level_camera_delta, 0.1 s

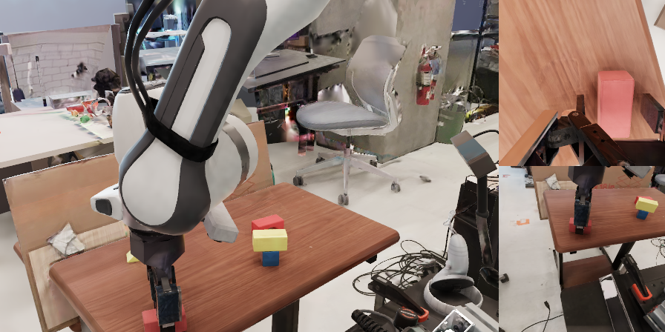R -125 463 565, 0 100 1, 31 1 -95, 60. Camera 484, 0 37 93, 100 0 0

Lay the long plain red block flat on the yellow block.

R500500500500500500496
